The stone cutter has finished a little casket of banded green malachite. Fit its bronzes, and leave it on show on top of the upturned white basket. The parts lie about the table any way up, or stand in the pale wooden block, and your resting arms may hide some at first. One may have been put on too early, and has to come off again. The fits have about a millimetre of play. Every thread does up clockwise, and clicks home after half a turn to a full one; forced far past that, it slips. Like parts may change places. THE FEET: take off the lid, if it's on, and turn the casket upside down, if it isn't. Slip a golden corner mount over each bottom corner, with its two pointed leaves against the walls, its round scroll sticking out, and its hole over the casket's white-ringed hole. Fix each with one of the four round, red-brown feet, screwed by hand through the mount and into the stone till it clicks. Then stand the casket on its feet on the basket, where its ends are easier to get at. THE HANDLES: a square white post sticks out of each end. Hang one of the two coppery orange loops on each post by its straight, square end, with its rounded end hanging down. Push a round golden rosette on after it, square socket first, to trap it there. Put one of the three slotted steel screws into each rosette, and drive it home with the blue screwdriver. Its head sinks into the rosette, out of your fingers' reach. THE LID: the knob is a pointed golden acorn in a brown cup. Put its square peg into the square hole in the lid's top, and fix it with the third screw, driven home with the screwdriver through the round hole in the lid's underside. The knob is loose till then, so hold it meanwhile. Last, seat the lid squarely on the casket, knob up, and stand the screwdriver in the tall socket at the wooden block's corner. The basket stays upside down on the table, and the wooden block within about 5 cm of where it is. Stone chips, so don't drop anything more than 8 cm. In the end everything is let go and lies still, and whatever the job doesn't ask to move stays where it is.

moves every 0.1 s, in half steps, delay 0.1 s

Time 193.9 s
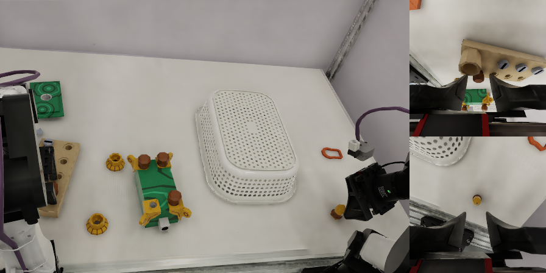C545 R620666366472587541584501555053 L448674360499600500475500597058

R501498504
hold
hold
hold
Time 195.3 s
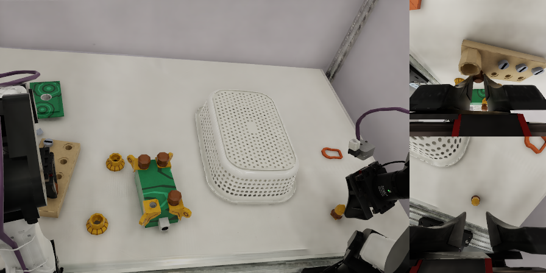C545 R620666366473587542583499555053 L449674360500600499475501597026

L556414480494518497490
L590412482498532500490
L628424482500550500490
L645432480500556500490
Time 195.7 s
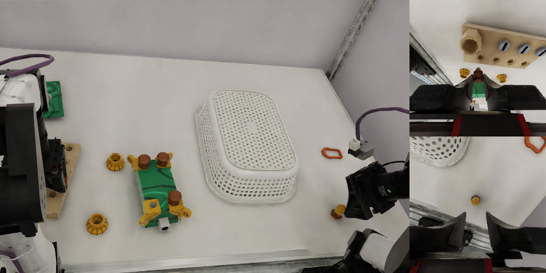C545 R620666366473587542583499555053 L460664359500600498492502600026

L649438481502558500490
L650438483502558500490
L652438487504558499490
L653440494506560499490
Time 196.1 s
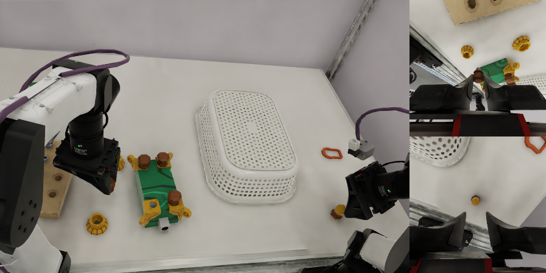C545 R620666366473587542583499555053 L485656356500600500530500596026

L624470499504546499490
L593494500504534499490
L543514499500514500490
L518518501
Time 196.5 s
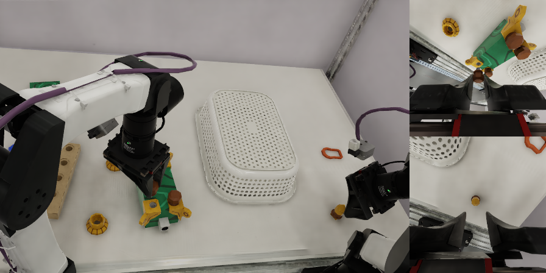C545 R620666366473587542583499555053 L501655355499600500551500586026

L510510504
L506508501
L508498503
L508496503
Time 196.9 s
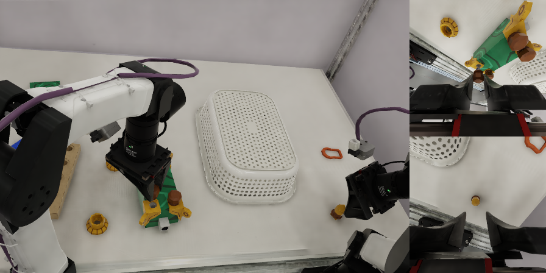C545 R620666366473587542583499555053 L501656355500600500551500586026

L508496503
L508496503
L506496501
L504496501
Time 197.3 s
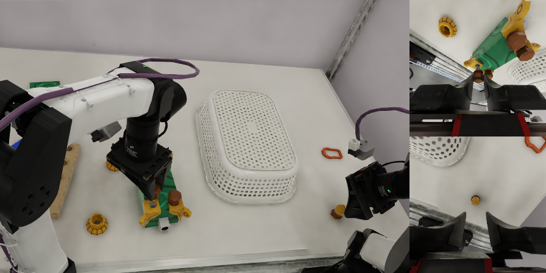C545 R620666366473587542583499555053 L502656355500600501551499586026

L502496500
hold
hold
hold
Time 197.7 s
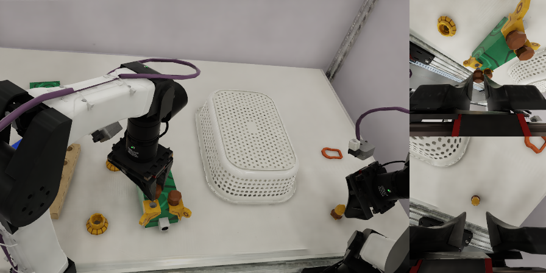C545 R620666366473587542583499555053 L502656355500600501551499586026

hold
L502500502
L504504503
L504512501
L504520499
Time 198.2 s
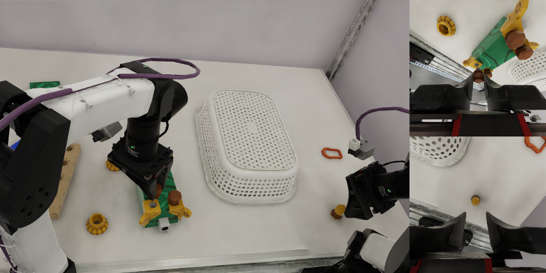C545 R620666366473587542583499555053 L503656355501600502551498586026

L501522494498500502490
L499518494
L498510498
L500506500
